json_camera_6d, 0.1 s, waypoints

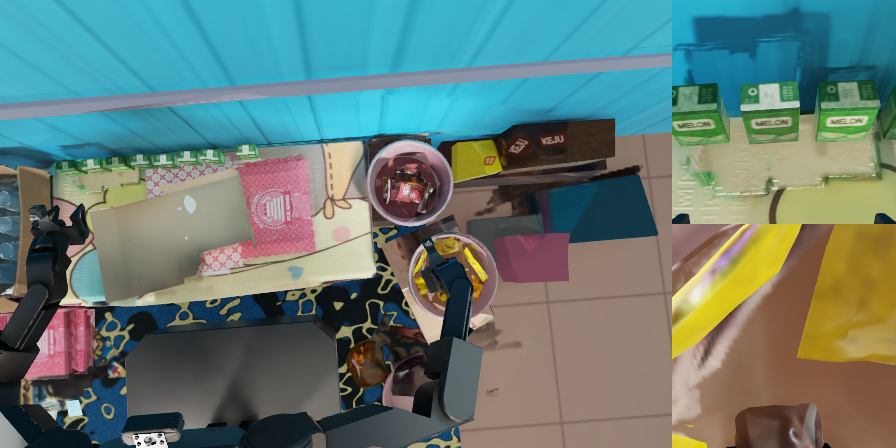R 283 142 1357, 1 9 100, 91 -41 3, 24. L -660 -36 1188, -6 -76 64, 100 -7 1, 59. Camera 1377, -1 -9 -100
{"right": {"position": [0.283, 0.142, 1.357], "rotation": [-0.410, -0.908, 0.081, 0.912, -0.409, 0.029], "gripper": 0.024}, "left": {"position": [-0.660, -0.036, 1.188], "rotation": [-0.038, -0.641, -0.767, 0.998, -0.070, 0.009], "gripper": 0.059}}

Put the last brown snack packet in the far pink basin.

{"right": {"position": [0.283, 0.134, 1.291], "rotation": [-0.397, -0.914, 0.086, 0.918, -0.397, 0.022], "gripper": 0.021}, "left": {"position": [-0.659, -0.036, 1.187], "rotation": [-0.037, -0.651, -0.758, 0.998, -0.069, 0.010], "gripper": 0.061}}
